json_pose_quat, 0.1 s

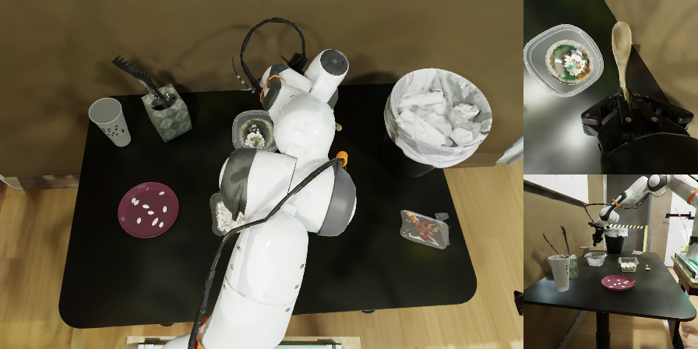R 780 -168 141, 34 14 -93, 81 -55 21, 13. Camera 33 -48 1137, 45 0 -89, 1 -100 0
{"arm": {"position": [0.780, -0.168, 0.141], "rotation": [0.021, 0.862, 0.472, 0.185], "gripper": 0.013}}

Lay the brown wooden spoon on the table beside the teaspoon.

{"arm": {"position": [0.734, -0.153, 0.170], "rotation": [0.015, 0.871, 0.456, 0.182], "gripper": 0.000}}
